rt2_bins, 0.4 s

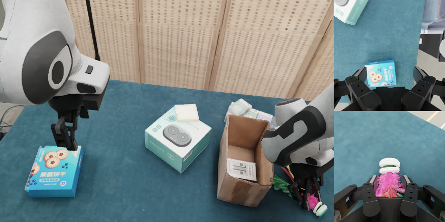R 378 -395 21, -47 -39 -79, -63 78 0, 46. L 334 254 316, 3 1 -100, -100 -1 -3, 85. Camera -39 31 803, 69 5 -73, 10 -99 3

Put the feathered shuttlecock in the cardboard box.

0 129 128 128 127 129 128 254 128 128 128 128 128 128 0
